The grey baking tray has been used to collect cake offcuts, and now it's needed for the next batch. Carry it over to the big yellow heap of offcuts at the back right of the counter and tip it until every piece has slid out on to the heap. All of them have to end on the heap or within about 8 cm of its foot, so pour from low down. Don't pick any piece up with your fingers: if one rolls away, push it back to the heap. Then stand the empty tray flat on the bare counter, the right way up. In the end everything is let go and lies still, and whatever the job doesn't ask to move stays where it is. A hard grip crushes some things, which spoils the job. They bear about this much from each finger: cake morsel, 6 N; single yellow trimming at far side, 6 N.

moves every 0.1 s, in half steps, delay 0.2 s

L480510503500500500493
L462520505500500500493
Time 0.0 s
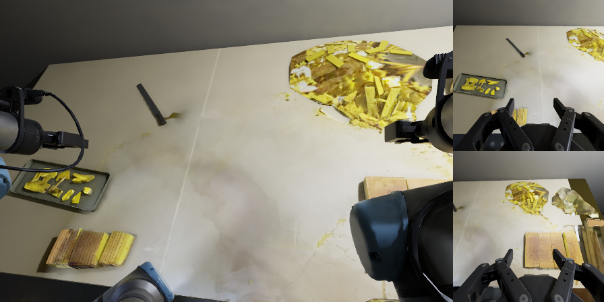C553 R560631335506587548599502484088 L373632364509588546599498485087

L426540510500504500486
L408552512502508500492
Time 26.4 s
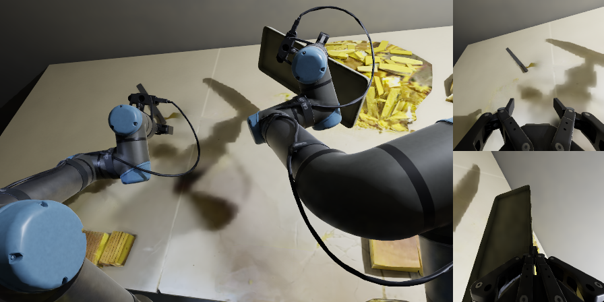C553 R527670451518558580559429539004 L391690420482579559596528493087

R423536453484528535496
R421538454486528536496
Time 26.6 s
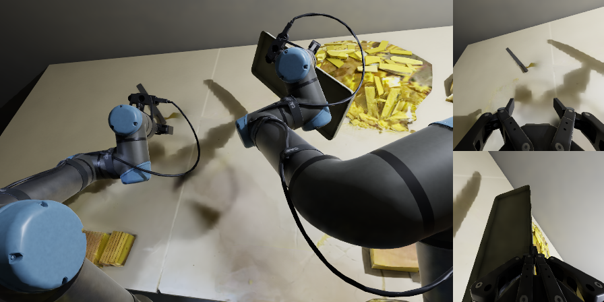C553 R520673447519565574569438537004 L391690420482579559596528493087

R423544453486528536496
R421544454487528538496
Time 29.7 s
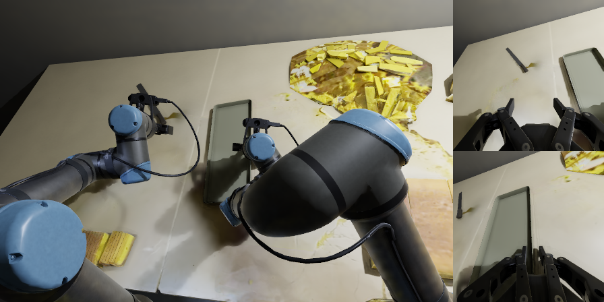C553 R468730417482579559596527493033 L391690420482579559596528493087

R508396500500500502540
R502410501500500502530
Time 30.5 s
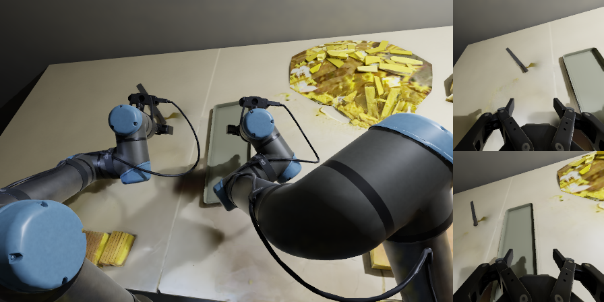C553 R469709416482579558596527493087 L391690420482579559596528493087

R500496500
hold
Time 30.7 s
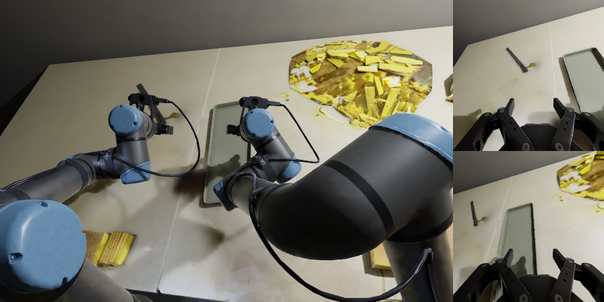C553 R469709417482579558596527493087 L391690420482579559596528493087

hold
hold
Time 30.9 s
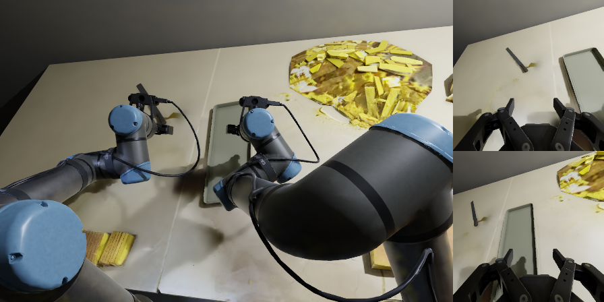C553 R469709417482579558596527493087 L391690420482579559596528493087

hold
hold
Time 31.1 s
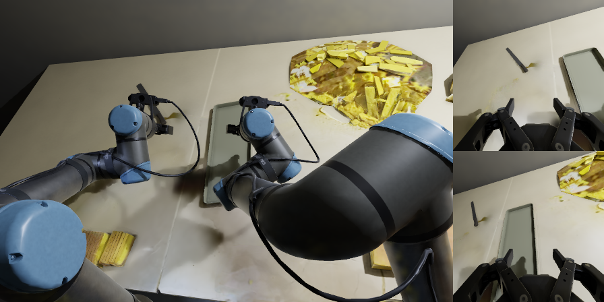C553 R469709417482579558596527493087 L391690420482579559596528493087

hold
hold
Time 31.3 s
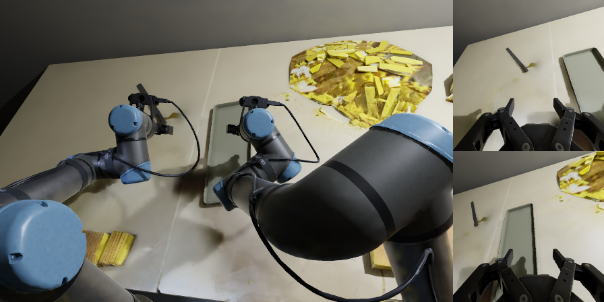C553 R469709417482579558596527493087 L391690420482579559596528493087

hold
hold
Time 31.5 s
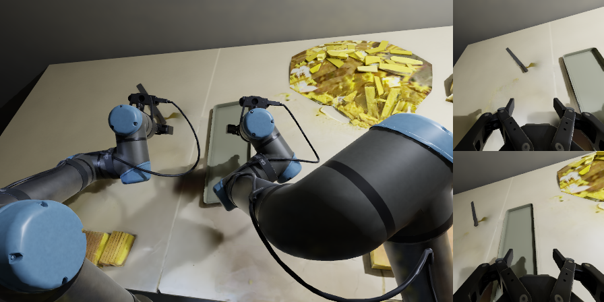C553 R469709417482579558596527493087 L391690420482579559596528493087

hold
hold
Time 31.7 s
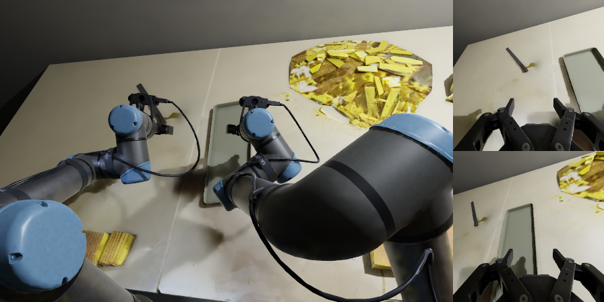C553 R469709417482579558596527493087 L391690420482579559596528493087

hold
hold
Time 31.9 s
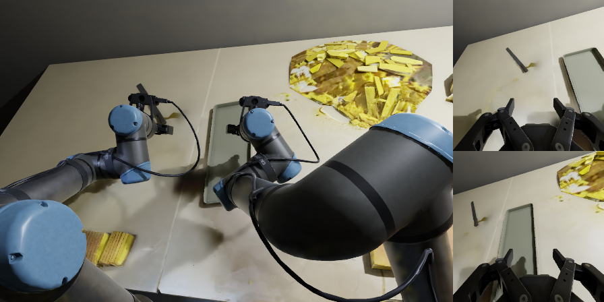C553 R469709417482579558596527493087 L391690420482579559596528493087

done
